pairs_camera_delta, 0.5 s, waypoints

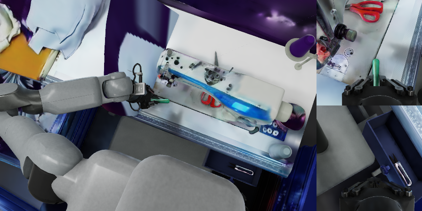R 290 348 1362, 0 -20 98, 76 -64 -14, 4. L 0 -19 1345, 50 13 86, 1 99 -16, 13. Camera 1340, 0 -16 -99

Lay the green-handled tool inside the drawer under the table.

R: rotation rx=+0.1 ry=-0.1 rz=+0.0 grip=-1 | L: position x=+39 y=+13 z=-41 rotation rx=+1.0 ry=-0.2 rz=+1.8 grip=-13
